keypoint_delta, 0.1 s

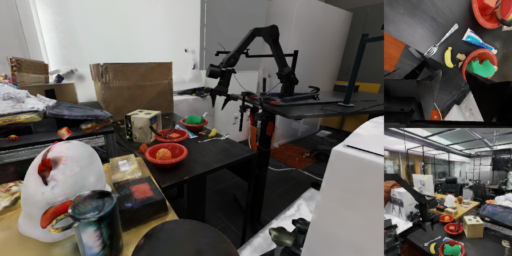R 145 235 1022, -20 98 1, -89 -18 42, 48. Camera 401, 0 33 94, 100 0 0

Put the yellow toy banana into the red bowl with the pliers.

R494513499509500503499500501
